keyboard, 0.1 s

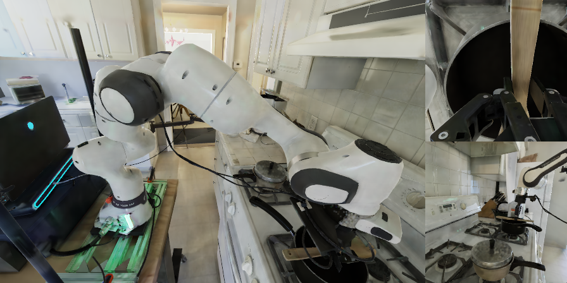R 330 487 288, 10 99 7, -11 -6 99, 26. Camera 614, 1 47 88, 100 -3 0

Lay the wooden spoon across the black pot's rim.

> z17
